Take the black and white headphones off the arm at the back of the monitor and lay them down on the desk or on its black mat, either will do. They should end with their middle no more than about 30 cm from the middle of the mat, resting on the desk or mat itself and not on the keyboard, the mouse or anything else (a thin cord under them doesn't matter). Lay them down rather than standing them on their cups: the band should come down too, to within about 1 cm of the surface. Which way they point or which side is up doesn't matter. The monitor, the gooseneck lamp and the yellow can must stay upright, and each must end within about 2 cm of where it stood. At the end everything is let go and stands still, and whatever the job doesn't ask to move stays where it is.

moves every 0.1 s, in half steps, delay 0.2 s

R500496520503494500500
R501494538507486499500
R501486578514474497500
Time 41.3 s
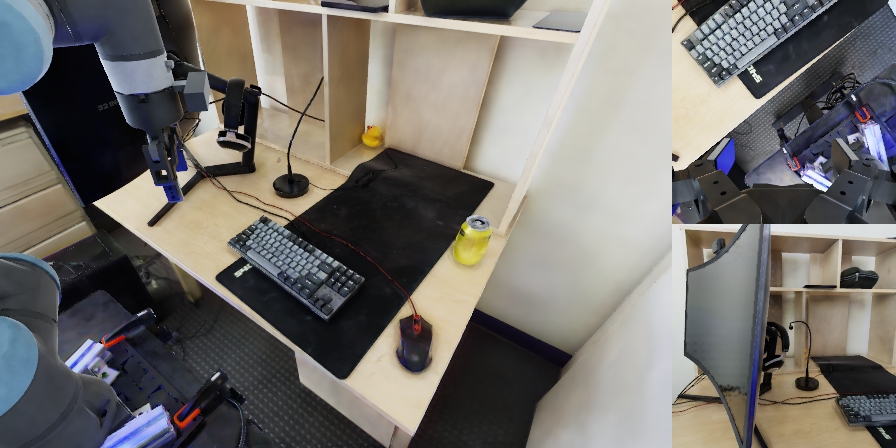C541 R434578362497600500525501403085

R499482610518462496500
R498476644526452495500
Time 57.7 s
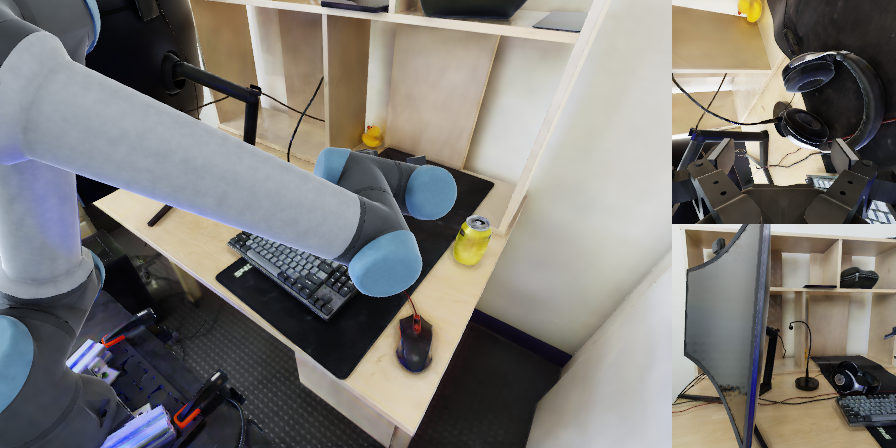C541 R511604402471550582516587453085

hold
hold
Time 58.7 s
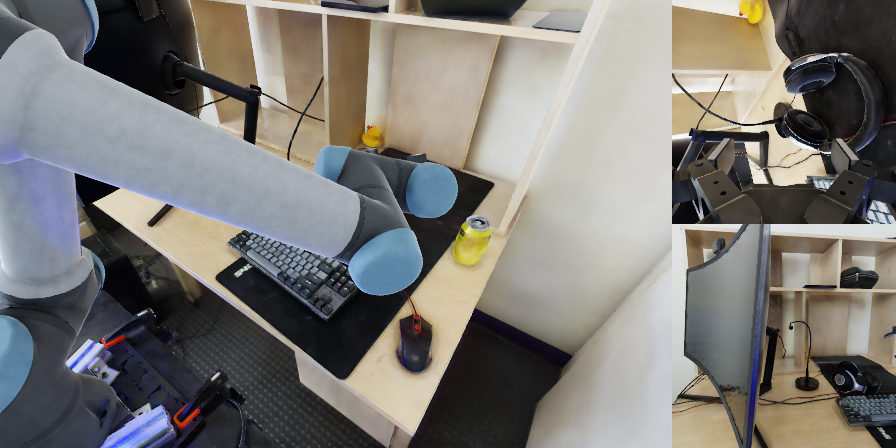C541 R511603402471550582516587453085

hold
hold
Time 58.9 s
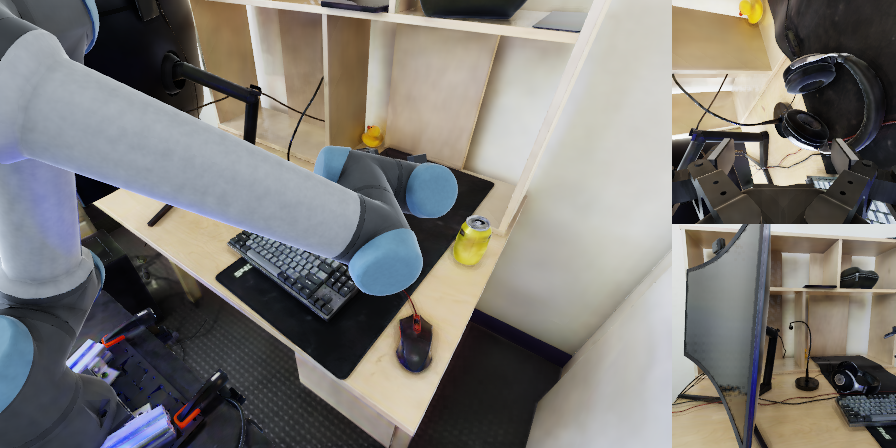C541 R511604402471550582516587453085

hold
hold
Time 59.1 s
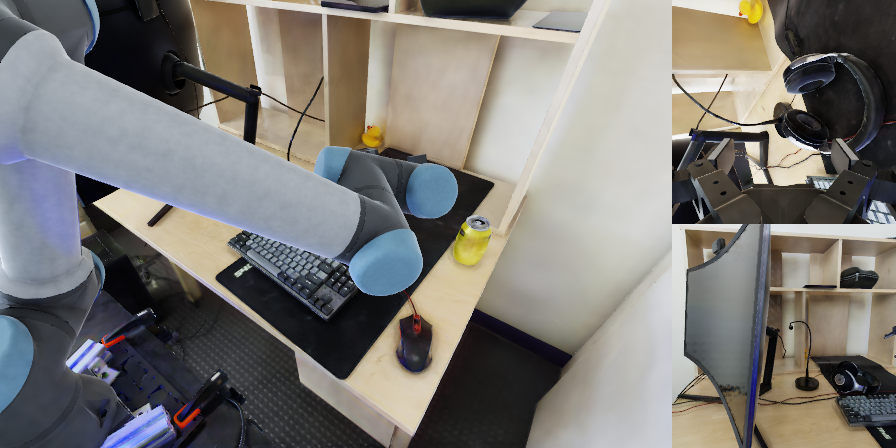C541 R511604402471550582516587453085

done
